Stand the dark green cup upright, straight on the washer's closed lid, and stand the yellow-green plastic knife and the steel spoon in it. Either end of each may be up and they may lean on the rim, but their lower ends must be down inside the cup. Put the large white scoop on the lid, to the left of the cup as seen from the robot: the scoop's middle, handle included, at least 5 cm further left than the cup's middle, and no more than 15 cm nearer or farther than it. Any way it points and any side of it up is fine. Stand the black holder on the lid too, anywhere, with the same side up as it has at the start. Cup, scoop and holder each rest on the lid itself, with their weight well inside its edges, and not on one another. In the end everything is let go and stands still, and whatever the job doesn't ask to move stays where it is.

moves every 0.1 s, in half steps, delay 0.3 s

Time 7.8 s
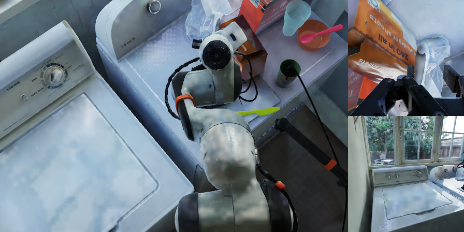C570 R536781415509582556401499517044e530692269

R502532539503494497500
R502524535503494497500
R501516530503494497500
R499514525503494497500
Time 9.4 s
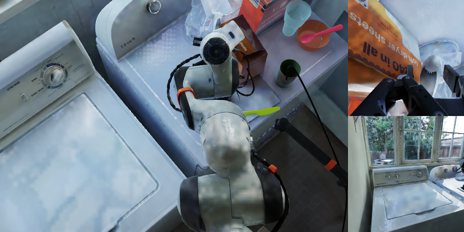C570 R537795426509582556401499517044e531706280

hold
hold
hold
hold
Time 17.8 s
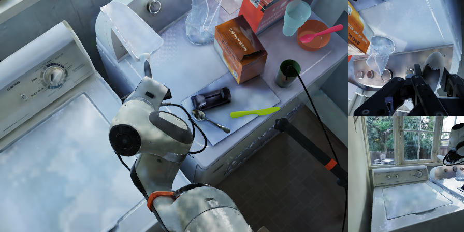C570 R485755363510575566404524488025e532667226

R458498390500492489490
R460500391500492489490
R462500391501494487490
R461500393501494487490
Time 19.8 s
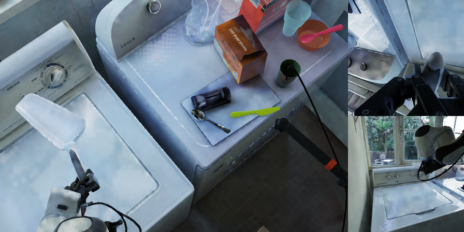C570 R442766305508569571416543467025e531666211

R484584451504494484490
R484584451504494484490
R483582455503494486490
R478580455505492487490
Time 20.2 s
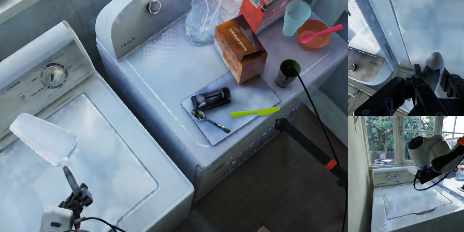C570 R437777297508569572420548463025e524667215

R478582462505492487490
R479582464506492485490
R488560474505496487490
R495558485505498491490
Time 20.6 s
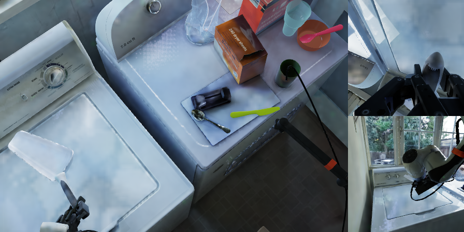C570 R433790290507568573424551460025e516669219

R500552494505500493490
R506550496504500495490
R508536497504502495490
R510530497504500495490
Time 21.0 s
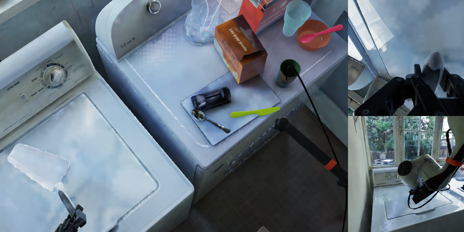C570 R429801286507567574427554458025e508673224

R509524499505500493490
R509522499505500493490
R511520500504500495490
R511512498506500496490
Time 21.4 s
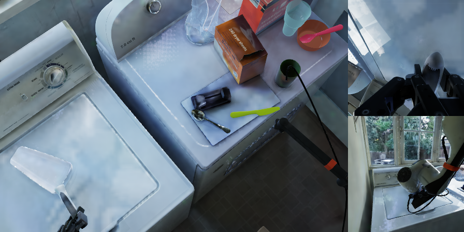C570 R429807286507568573427554458025e504675227

R511510498506500496490
R513510499504500495490
R513512499504500495490
R513514501504500495490
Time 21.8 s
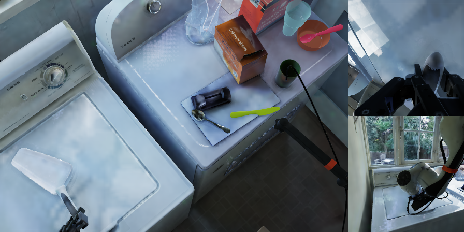C570 R429811286507567573427554458025e501677228

R513510501504500495490
R513504501505500493490
R513498501505500493490
R513498499504500495490
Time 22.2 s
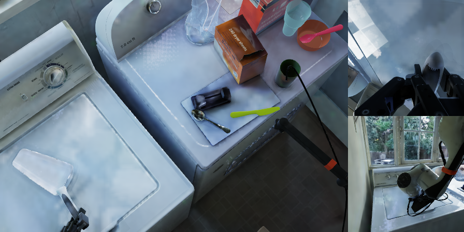C570 R429813286507568573427554458025e500678229

R513498499504500495490
R513498499504500495490
R513498499504500495490
R511498498
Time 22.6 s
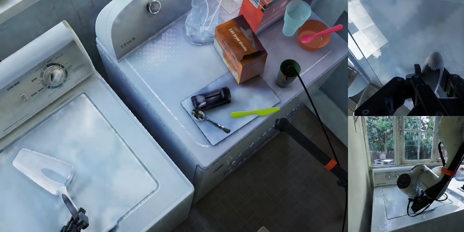C570 R429814286508567574427554458025e499678229

R510498497
R509498499
R507498498
R506498500
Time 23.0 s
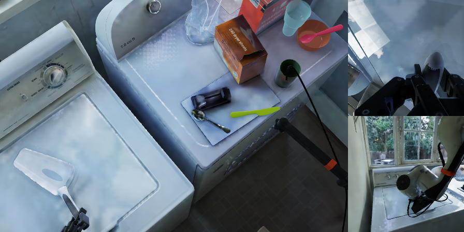C570 R429814286509566575428556459025e499678229

R504498500
R504498500
R504498500
R504496500
R503496499
R501496498
R498496499
R496496499
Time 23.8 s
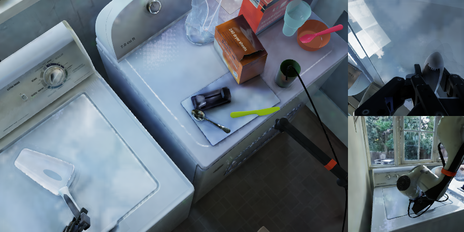C570 R430814286509565575428556460025e499678229

R496496500
R496498500
R496498499
hold
hold
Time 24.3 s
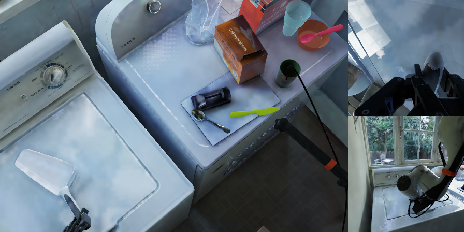C570 R431813286509565575428557460025e499678229

hold
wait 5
R500500500500500500540
R500500500500500500540
R500500500500500500540
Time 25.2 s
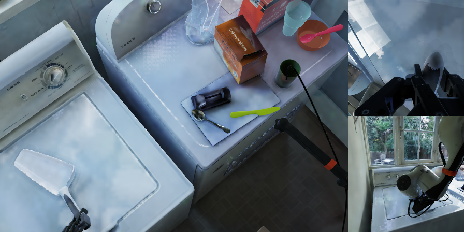C570 R430813286509566575428556460025e499678229

R500502500500500500536
R500504500498500499527
R500504500498500499518
R500504500498500499509
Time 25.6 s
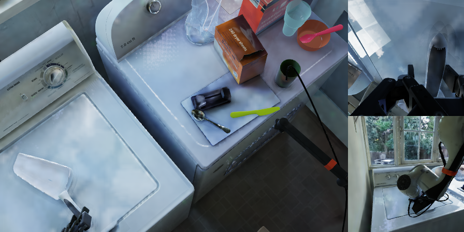C570 R430813286509565575428556460052e500678229

hold
hold
hold
hold
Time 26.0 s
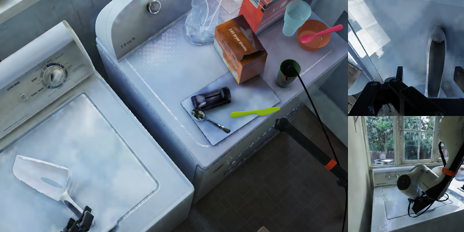C570 R430813286509566575428556459070e500678229

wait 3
R499482485
R496462471
R494438455
R495416447
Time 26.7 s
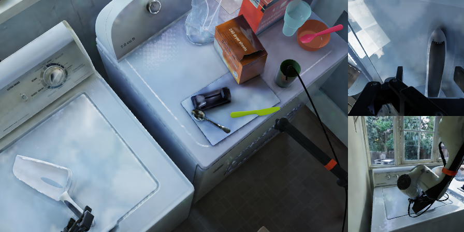C570 R430813286509566574428556459070e500677228

R511406455506504502500
R531402465506508502500
R556424498503520508500
R574444526500530511500
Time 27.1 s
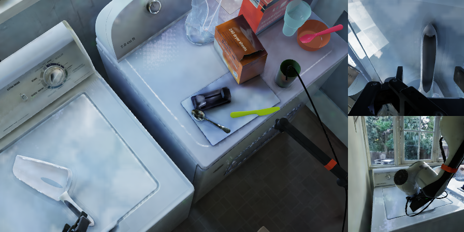C570 R428807280509568572427554458070e503675225

R585466552498534512500
R588484567497536514500
R583494570495534518500
R580500567495534519500
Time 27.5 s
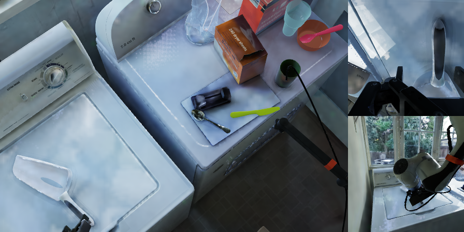C570 R433798279513569571421551464070e511671220

R577500561495536519500
R576498559495536519500
R574498558495536519500
R574498560496536522500
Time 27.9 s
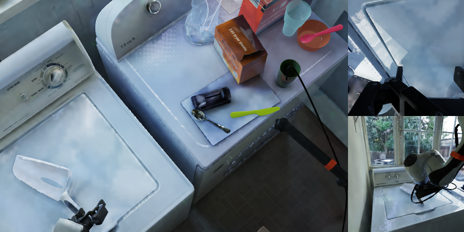C570 R444797291520573565414545476070e516669221

R574500560497538520514
R574500560497538520514
R574502558495538519512
R572502559495536519500
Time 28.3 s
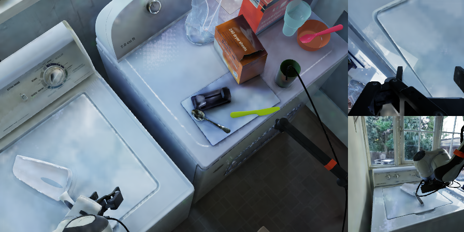C570 R454797301524577559407537490071e519669222

R572500559495536519500
R569500560495536518500
R568500562495536518500
R566500563494534517500
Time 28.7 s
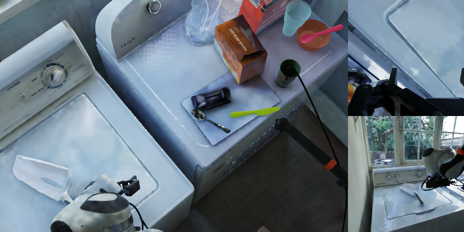C570 R465798311527582551404528506084e522669225

R564502567494534517500
R564504569492534514500
R561508570492532514500
R559512569491532514500
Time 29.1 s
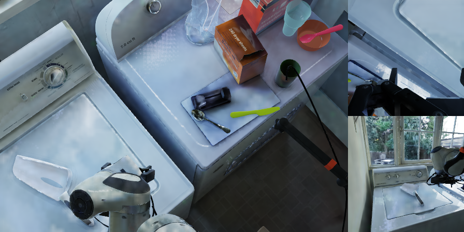C570 R476797320527586543404519522084e524669227

R559516571491532514500
R560518572491532514500
R560518574491532514500
R560518574491534514500
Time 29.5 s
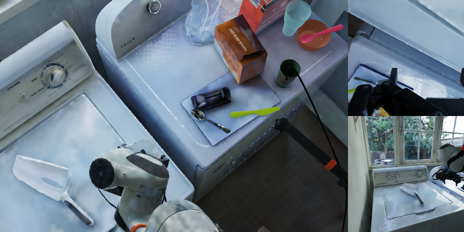C570 R486796330526590535408512538084e526669230

R559518576491534512500
R559518576491532512500
R559520576489532511500
R560520574489532513500
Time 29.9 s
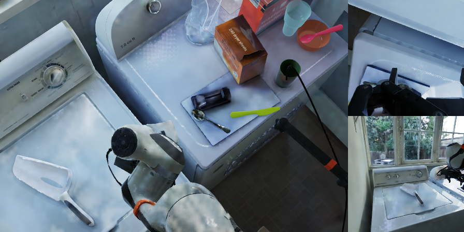C570 R496797340523593527415506553084e526671235

R562520575489534513500
R562520573488534510500
R561520570486534510500
R559520569486532510500
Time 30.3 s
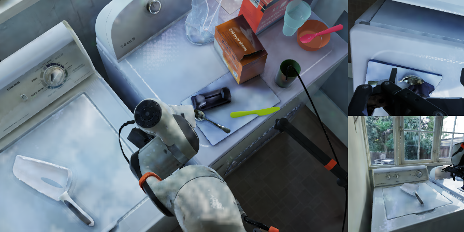C570 R505797351518596521425500566084e526673242

R557520569485532511500
R559522569483532511500
R559522569482534513500
R557522571483532511500
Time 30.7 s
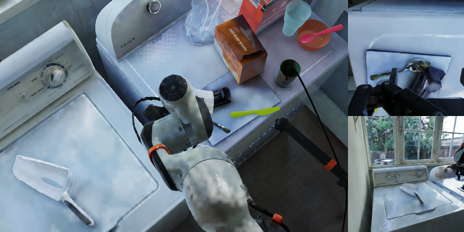C570 R516797361513598515437497578084e527677249

R536520552486524508500
R529520547486520508500
R522520538487520506500
R521518536487518506500
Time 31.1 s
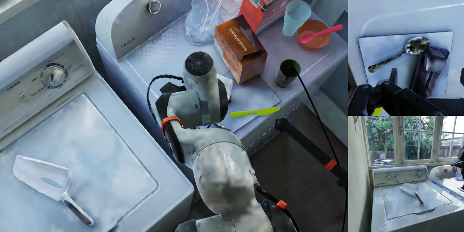C570 R526798371508599509451496587084e529681257

R519518529488516504500
R516518525488514504500
R512518519488512504500
R509516516488510504500
